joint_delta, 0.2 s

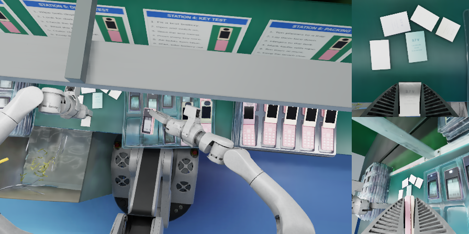R joints 19 -73 -127 -118 142 -17 0, 528 -28 200, 40 76 -51, 11 -59 -80, 16. L joints -21 52 124 -82 -156 58 48, 512 288 88, 3 -2 -100, 0 -100 2, 38. Camera 346 -137 1328, 15 2 -99, 9 -100 0

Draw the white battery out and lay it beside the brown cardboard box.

R500500500500500500500484 L521496499517533501476495
